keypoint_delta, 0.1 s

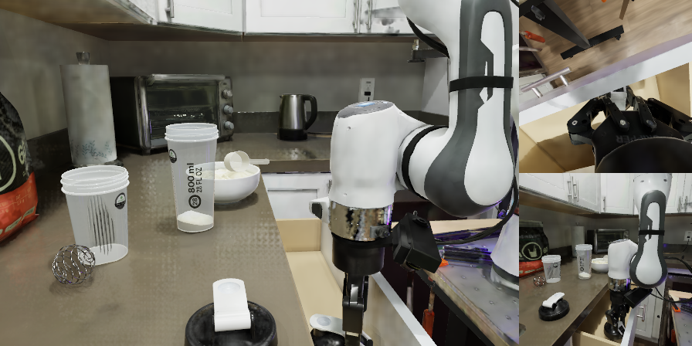R 147 382 496, 2 100 1, -31 2 -95, 44. Camera 270, 0 25 97, 100 0 0

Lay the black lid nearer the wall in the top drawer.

R497511495486501463507499528
